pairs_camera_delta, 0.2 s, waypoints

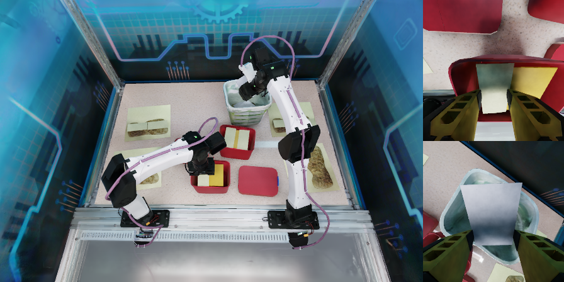R 171 -218 960, -11 1 99, 83 -55 10, 63. L -34 128 907, 6 48 87, 100 -3 -5, 41. Camera 975, -4 -48 -88

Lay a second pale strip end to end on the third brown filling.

R: position x=+0 y=-9 z=+1 rotation rx=+1.6 ry=+0.0 rz=+2.2 grip=+13 | L: position x=-12 y=-8 z=-19 rotation rx=+2.8 ry=+2.3 rz=-1.9 grip=-10
